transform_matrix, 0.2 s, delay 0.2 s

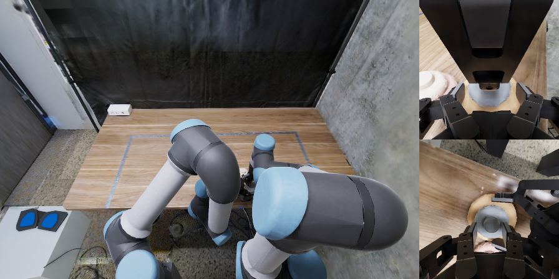R 386 -181 69, 0 -1 -100, -34 94 -1, 37. L 379 -167 29, 29 -79 -54, -94 -34 -1, 72. Camera -121 44 930, 68 -2 -74, -3 -100 0
right matrix: -0.942 -0.336 0.001 0.386 -0.336 0.942 -0.005 -0.181 0.001 -0.005 -1.000 0.069; gripper: 0.037
left matrix: 0.179 -0.940 0.289 0.379 -0.512 -0.340 -0.789 -0.167 0.840 -0.007 -0.542 0.029; gripper: 0.072

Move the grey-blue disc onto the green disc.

right matrix: -0.945 -0.327 0.000 0.384 -0.327 0.945 -0.005 -0.178 0.002 -0.004 -1.000 0.049
left matrix: 0.183 -0.940 0.288 0.379 -0.517 -0.341 -0.785 -0.165 0.836 -0.005 -0.549 0.026
